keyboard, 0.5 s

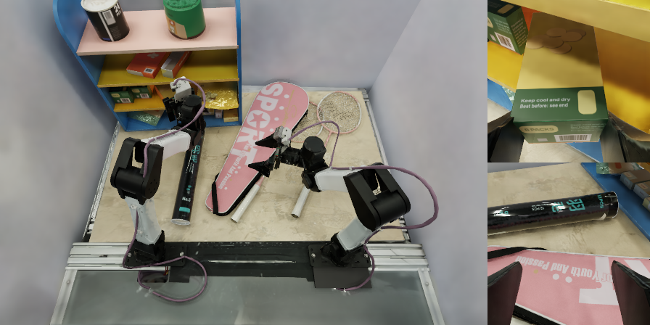R 37 786 472, -96 1 27, 27 -2 96, 85. L -255 775 689, -55 12 83, 84 3 55, 63. Camera 954, 0 87 49, 100 0 0

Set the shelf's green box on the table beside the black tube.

L> d37 f1 s98 k2 e10 x40
